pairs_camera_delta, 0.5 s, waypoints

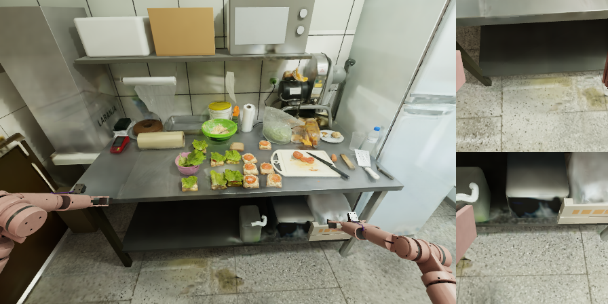R 470 295 842, 2 13 99, 100 -3 -1, 81. L -468 177 720, 1 22 98, 100 0 -1, 81. Base. Camera 818, -1 -81 -58

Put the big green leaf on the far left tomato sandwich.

R: position x=+0 y=+0 z=+0 | L: position x=+0 y=+0 z=+0 rotation rx=+0.0 ry=+0.0 rz=-0.1 | base forward=+24 left=-5 turn_left=-2.8
